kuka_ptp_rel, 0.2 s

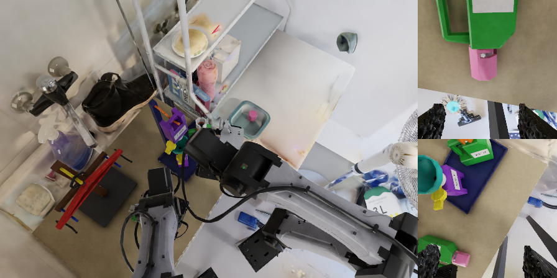R joints 20 62 53 -61 14 62, 230 -109 331, 39 -12 -91, -67 -72 -19, 66. L joints -24 87 39 -39 1 -58, 204 58 177, 3 -3 -100, 56 -83 4, 58. Camera 71 30 987, 32 -23 -92, -58 -81 0

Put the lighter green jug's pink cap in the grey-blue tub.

R: PTP_REL {A1 -0.79, A2 -1.09, A3 -0.18, A4 -0.14, A5 -0.36, A6 -1.20}
R: GRIP(65.8)
L: PTP_REL {A1 -0.40, A2 1.87, A3 -0.31, A4 1.97, A5 -0.07, A6 -0.58}
L: GRIP(58.8)
